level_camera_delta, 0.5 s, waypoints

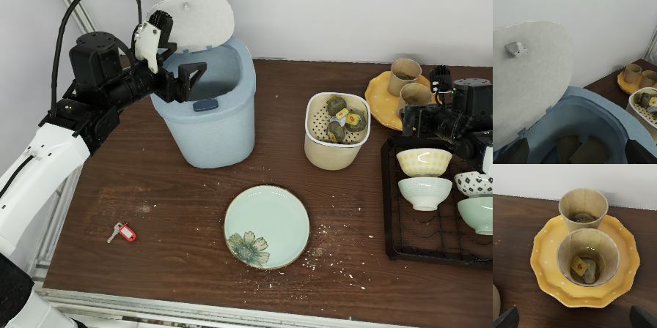R 353 741 506, -9 64 76, 100 4 9, 92. L -150 538 509, 63 29 72, 75 0 -66, 80. Camera 862, -6 89 46, 100 7 0

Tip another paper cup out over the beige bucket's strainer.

R509502501502501497501 L500504501500501501501
